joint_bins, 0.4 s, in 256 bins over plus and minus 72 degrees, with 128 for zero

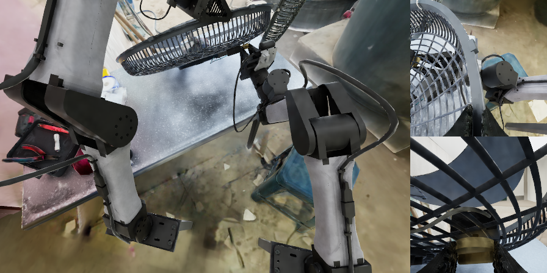R joints 18 149 86 81 -14 10, 593 12 143, 80 53 30, 57 -82 -8, 30. L joints -8 123 148 -82 40 27, 448 58 333, 32 -70 -64, -78 -58 23, 8. Camera 57 -2 557, 42 18 -89, 20 -97 -10

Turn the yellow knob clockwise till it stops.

124 135 138 132 110 168 70 128 126 125 130 129 128 0
